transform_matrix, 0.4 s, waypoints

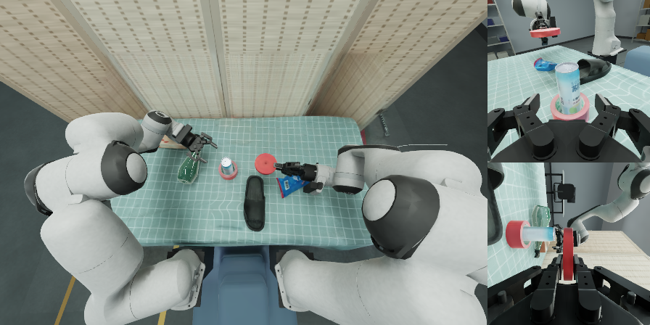R 411 -163 199, 21 98 1, -2 -1 100, 15. L 499 146 137, -46 -83 -30, -85 51 -10, 80. Camera 150 -21 876, 38 1 -92, 1 -100 -1
right matrix: -0.978 -0.016 0.206 0.411 0.206 -0.005 0.979 -0.163 -0.015 1.000 0.009 0.199; gripper: 0.015
left matrix: -0.240 -0.854 -0.461 0.499 -0.214 0.510 -0.833 0.146 0.947 -0.101 -0.305 0.137; gripper: 0.080

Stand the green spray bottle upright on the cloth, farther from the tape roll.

right matrix: -1.000 0.002 -0.001 0.447 -0.001 -0.003 1.000 -0.031 0.002 1.000 0.003 0.209; gripper: 0.000
left matrix: -0.594 -0.553 -0.584 0.525 -0.214 0.808 -0.548 0.183 0.776 -0.201 -0.598 0.151
